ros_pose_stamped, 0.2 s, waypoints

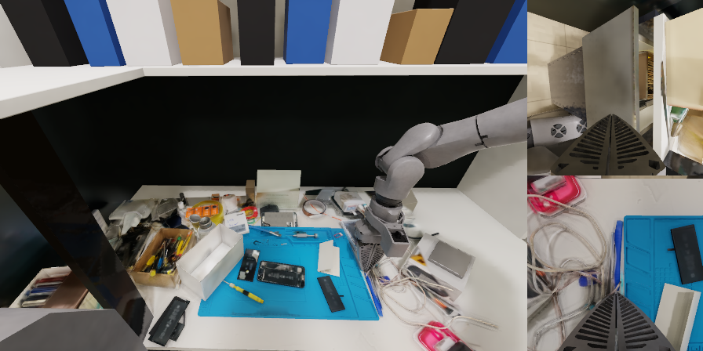R 158 -270 254, -7 0 -100, 2 100 0, 0. L -129 440 195, 71 -3 -71, 71 -3 71, 0. Base. Camera -231 26 831, 84 1 -54, 1 -100 -1
right_pose: {position: {x: 0.1579, y: -0.2700, z: 0.2540}, orientation: {x: -0.009, y: -0.999, z: -0.002, w: 0.037}}
right_gripper: {position: 0.0000}
left_pose: {position: {x: -0.1292, y: 0.4403, z: 0.1954}, orientation: {x: 0.667, y: 0.639, z: 0.264, w: 0.277}}
left_gripper: {position: 0.0000}
base: {forward: 0.0000, left: 0.0000, turn_left: 0.000}

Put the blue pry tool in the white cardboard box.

right_pose: {position: {x: 0.1582, y: -0.2696, z: 0.2552}, orientation: {x: -0.009, y: -0.999, z: -0.003, w: 0.037}}
left_pose: {position: {x: -0.1292, y: 0.4404, z: 0.1953}, orientation: {x: 0.667, y: 0.639, z: 0.265, w: 0.276}}
base: {forward: -0.0001, left: 0.0000, turn_left: 0.000}
